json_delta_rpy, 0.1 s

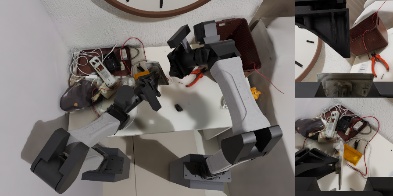R 344 -50 230, 26 63 -74, 85 -51 -14, 26. L 351 23 181, 73 -69 -4, -50 -49 -72, 23. Camera -25 31 855, 38 2 -93, 7 -100 1

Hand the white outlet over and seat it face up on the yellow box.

{"right": {"position": {"x": 1.0, "y": 1.5, "z": 0.5}, "rotation": {"roll": 0.1, "pitch": 0.1, "yaw": 0.0}, "grip": 0.36}, "left": {"position": {"x": 1.5, "y": 0.4, "z": 0.3}, "rotation": {"roll": -0.2, "pitch": -0.5, "yaw": 0.2}, "grip": 0.00}}
